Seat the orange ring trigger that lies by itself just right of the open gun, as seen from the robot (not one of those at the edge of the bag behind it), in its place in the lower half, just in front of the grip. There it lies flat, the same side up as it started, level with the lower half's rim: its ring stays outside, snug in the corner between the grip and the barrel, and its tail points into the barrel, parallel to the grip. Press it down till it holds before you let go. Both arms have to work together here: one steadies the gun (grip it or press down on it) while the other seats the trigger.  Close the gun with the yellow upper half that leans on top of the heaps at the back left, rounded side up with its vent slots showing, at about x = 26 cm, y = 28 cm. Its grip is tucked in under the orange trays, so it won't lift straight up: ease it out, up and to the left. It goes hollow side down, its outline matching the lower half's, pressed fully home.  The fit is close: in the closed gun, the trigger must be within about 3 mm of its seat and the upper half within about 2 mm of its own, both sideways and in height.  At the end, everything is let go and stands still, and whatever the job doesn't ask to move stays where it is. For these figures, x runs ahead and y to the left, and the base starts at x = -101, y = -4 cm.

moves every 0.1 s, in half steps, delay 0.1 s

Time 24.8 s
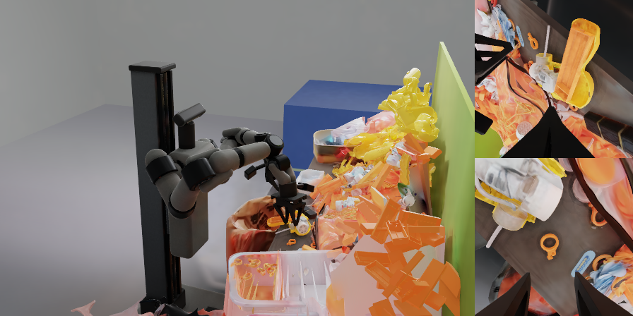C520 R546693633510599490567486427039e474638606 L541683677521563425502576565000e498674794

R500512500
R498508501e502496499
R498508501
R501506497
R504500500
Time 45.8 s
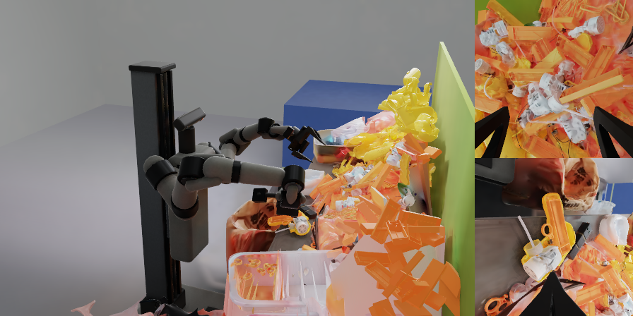C520 R541679635501567574513427567000e471635604 L579655701563530429441579481075e497679795

L559464538475468508500
L559470538476468510500
L559468536475470508500
L561470537475470508500
L562470539475468508500
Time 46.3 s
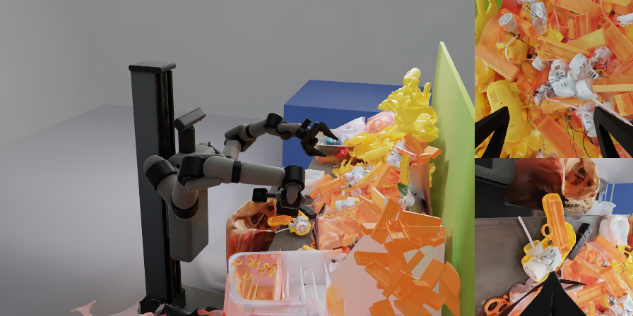C520 R541679635500567574513427567000e471635604 L592652709576526440440564452075e503674794

L559470538475468508500
L557470539476470510500
L555472538478472509500
L549470534483474505500
L538474528486478504500
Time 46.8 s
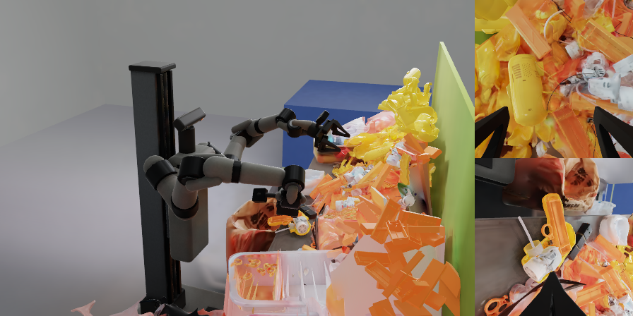C520 R541679635500567574513427567000e471635604 L605650715585525454448546428075e509668791

L524476520491486499500
L520478522493488499500
L523478523491486499500
L525478522491486499500
L521476519491488499500
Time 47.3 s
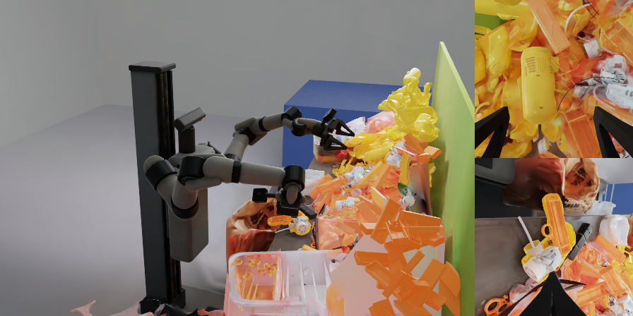C520 R541679635500567574513427567000e471635604 L610650718588526460452539422075e512665789

L519476520491488499500
L517476521493488499500
L519476520493490499500
L517476519495490498500
L511476517497492497500
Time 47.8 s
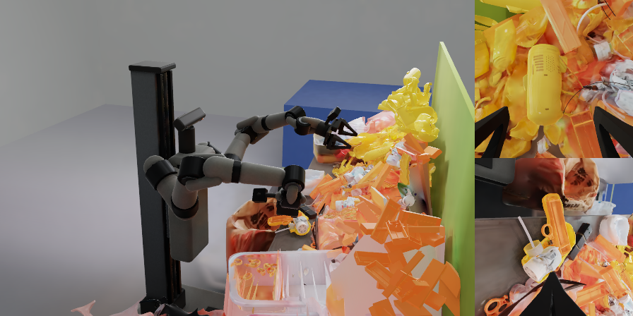C520 R541679635500567574513427567000e471635604 L613650720589527463455534417075e513663788

L505478513498494496500
L506478515498494494500
L506478515498494494500
L506480515498494496500
L505482511
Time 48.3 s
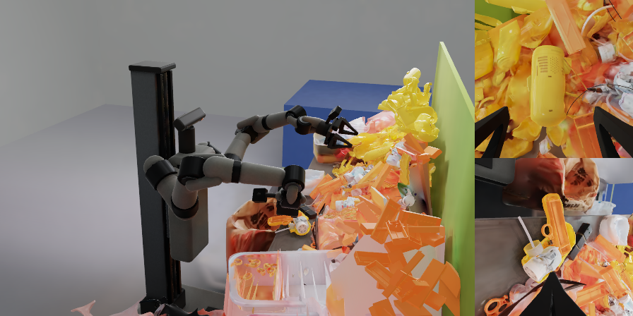C520 R541679635500567574513427567000e471635604 L613648720590526464457534417075e514663788

L503490507
L502496504
L500498504
L499498503
L500496500
hold
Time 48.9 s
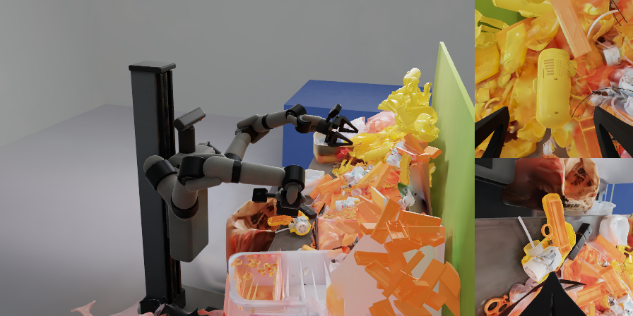C520 R541679635500567574513427567000e471635604 L614647721590526465458534416075e515662787

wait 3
L526508489
L552518478
L562528467503500501500
L561530464503500501500
L535518475
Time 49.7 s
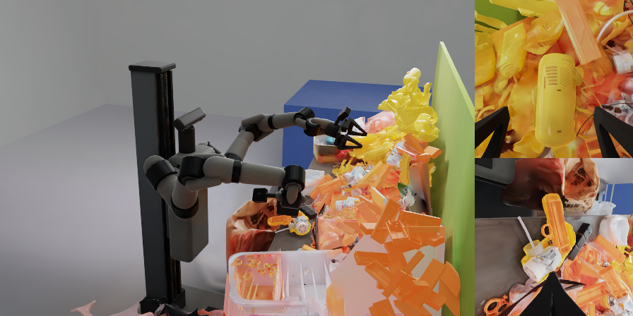C520 R541679635500567574513427567000e471635604 L625651717591525467460533415075e519659784

L529518477
L536516478502500499500
L536520478
L527522482
L524518490e512480486
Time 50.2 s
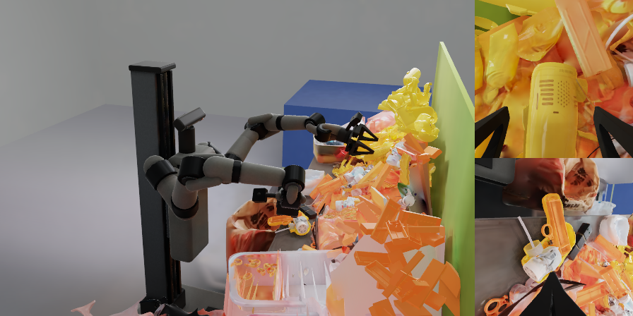C520 R541679635500567574513427567000e471635604 L633654714591525468461534414075e524655778

L522518491e510480487
L510504487
L504492479
L509500490
L511506489
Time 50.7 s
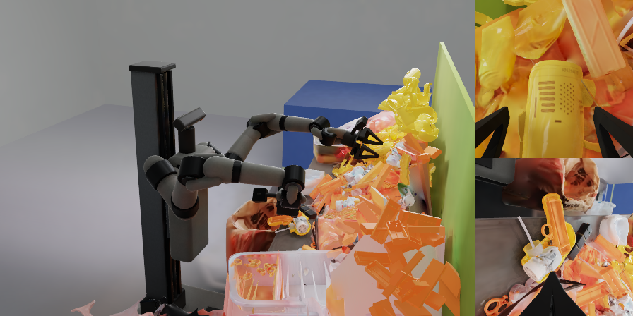C520 R541679635500567574513427567000e471635604 L637656714592525469461534414075e526653776

L511512489
L511514491
L508514492
L503510492
L499508492e501488497
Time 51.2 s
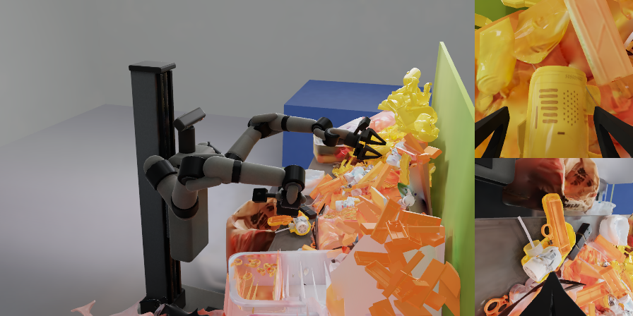C520 R541679635500567574513427567000e471635604 L639657713592525468461535415075e527652775

L500506494
L497500493
L495494489
L498502494
hold
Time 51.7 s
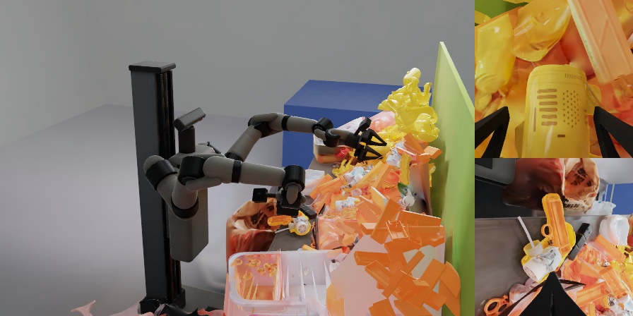C520 R541679635500567574513427567000e471635604 L640658713591525468461534415075e527651775

hold
hold
hold
hold
L504502498500498500500
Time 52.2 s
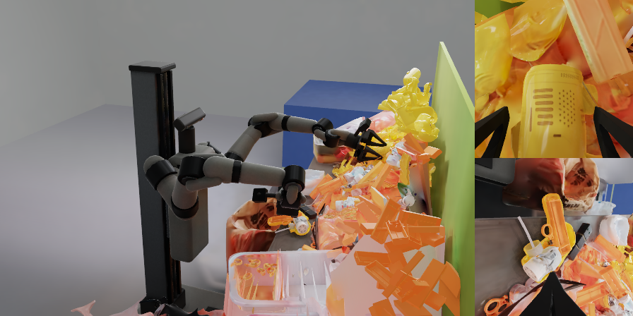C520 R541679635500567574513427567000e471635604 L640658713591525468460534415075e527651774

L507506495500496500500
L506506498
L503504501
L503502507500496500460
L503502507500496500460
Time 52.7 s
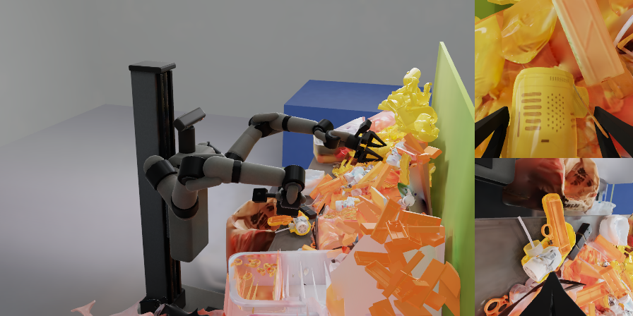C520 R541679635500567574513427567000e471635604 L640658711592525468461534415062e527651774

L502504504500498500460
L501506502500500500460
L501504502500498500460
L501504502501498502460
hold
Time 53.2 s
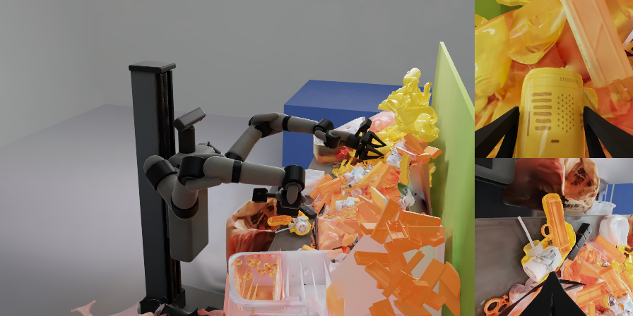C520 R541679635500567574513427567000e471635604 L640658712592524469462534414056e527651774

hold
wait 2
L499496503500498500490
L496490506497498499490
L496484510497496497490
L494480511496496495490
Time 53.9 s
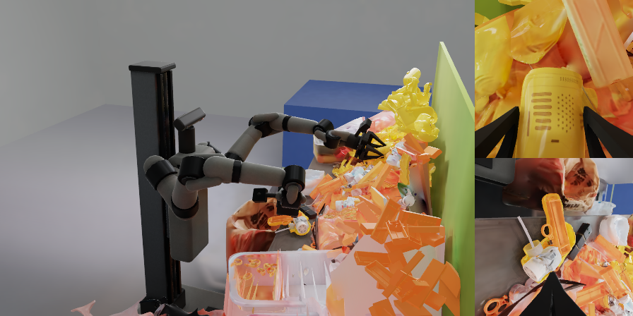C520 R541679635500567574513427567000e471635604 L640658712592524470463534413056e527652774

L495476515496494495490
L498470516493494494490
L506470519496496495490
L513474525
L514468522
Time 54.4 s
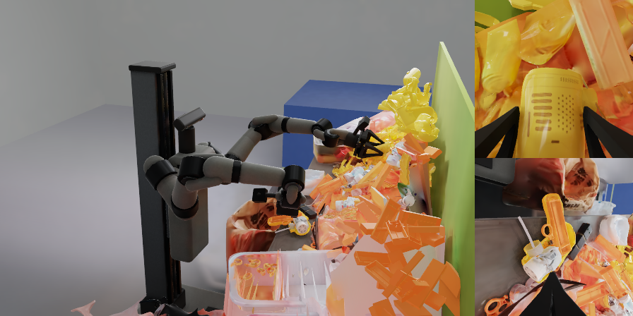C520 R541679635500567574513427567000e471635604 L640656714593522472466532412056e527654774

L517464525
L517458530
L521450539498496494490
L518438542497496493490e494472502
L507438523e494470502
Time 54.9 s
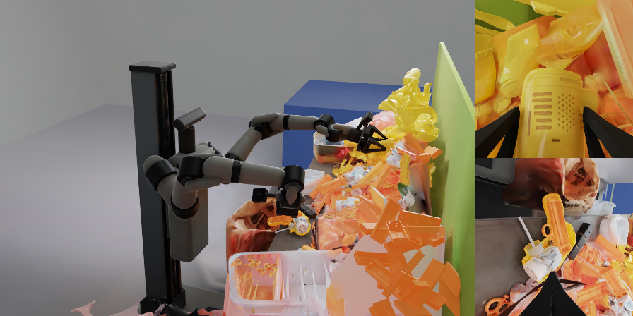C520 R541679635500567574513427567000e471635604 L643653718593524472465533412055e527652774

L504424529498498494490
L502410540496496491490
L505416537495496489490
L498458512496500495490
L498484501
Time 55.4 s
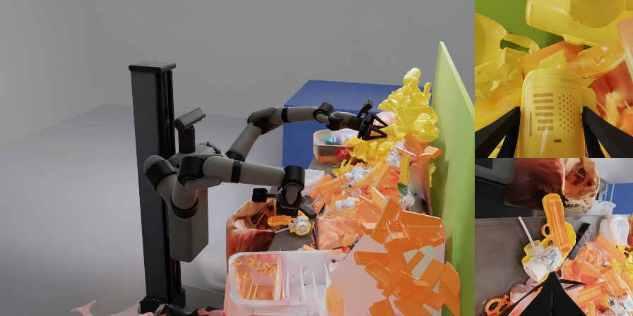C520 R541679635500567574513427567000e471635604 L644642724594521473467533411055e526648774

L498486501
L498486501
L498486501
L498486501
L498490501
L498490501
L498490501
L499492498
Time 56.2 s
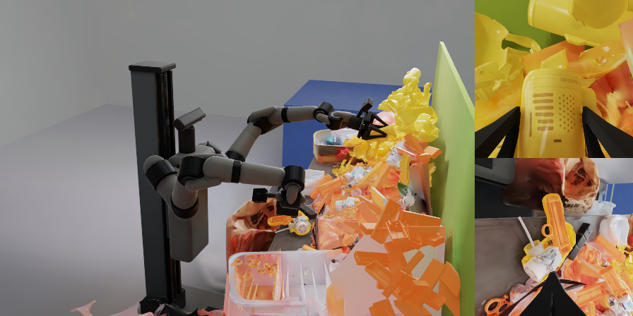C520 R541679635500567574513427567000e471635604 L644641724594521473467532411055e526648775

L500494500
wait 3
L473486507502506504490
L446476516503510507490
L435462525502512506490
L462474518501506502490
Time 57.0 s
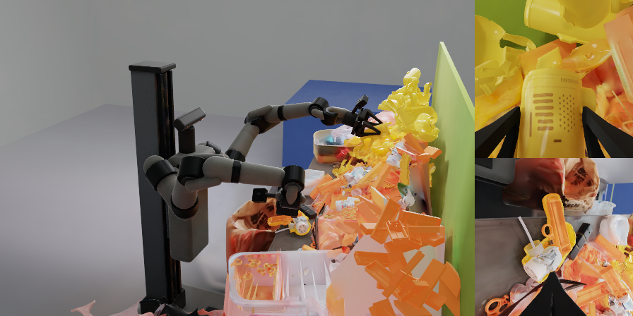C520 R541679635500567574513427567000e471635604 L637638725591525468461532414055e523649778

L461484516502506504490
L445486513506510508490
L435472516503512507490
L434474508503512507490
L430494495505514511490
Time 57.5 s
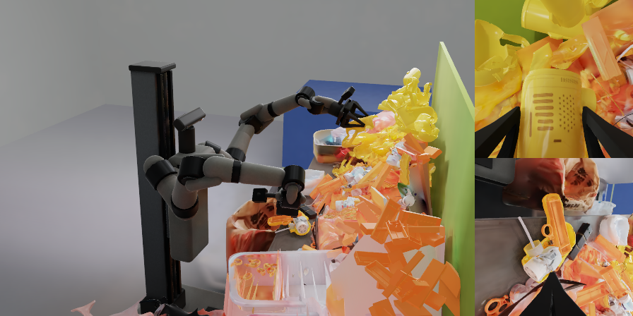C520 R541679635500567574513427567000e471635604 L621633728586532460451531419055e517652785

L446500490504512509490
L453506481503510507490
L449518467504512509490
L449522461504514509490
L452524459504512509490
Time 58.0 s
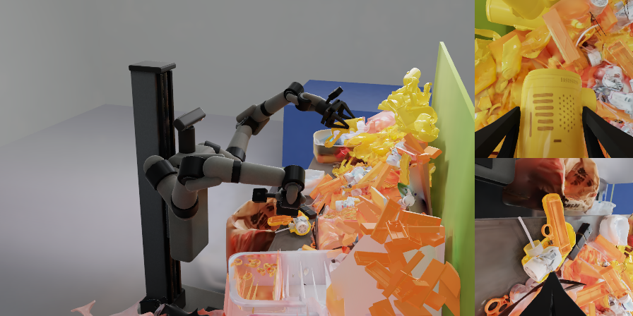C520 R541679635500567574513427567000e471635604 L608635722578540452439530426055e514654787

L452528457503512512490
L452530453505512511490
L474518474502506506490
L471520473504506505490
L460526462503510507490
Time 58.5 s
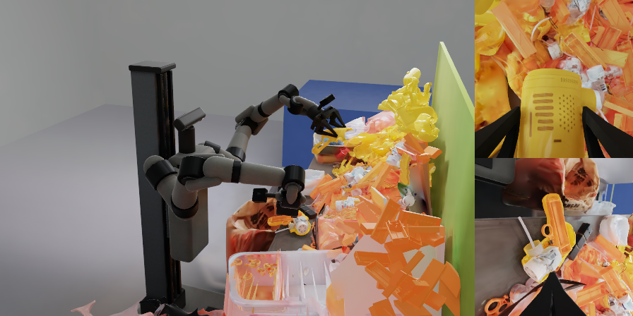C520 R541679635500567574513427567000e471635604 L598640712570546445431527433055e513654788

L451534451505512511490
L474524474505506507490
L473522472505506507490
L461528460506510508490
L450536449506512510490
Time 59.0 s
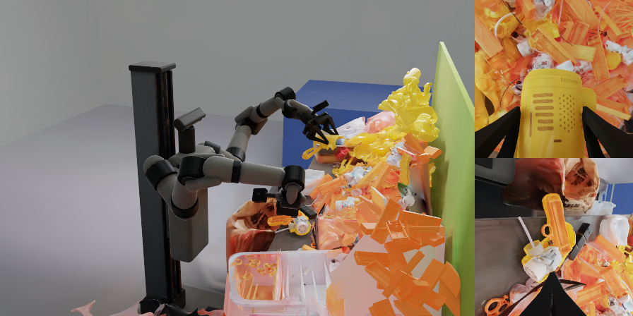C520 R541679635500567574513427567000e471635604 L587646702561551440423523441055e513654787

L472524469505508507490
L472524470505508507490
L461528460506510508490
L450534449506512510490
L472522469504508505490
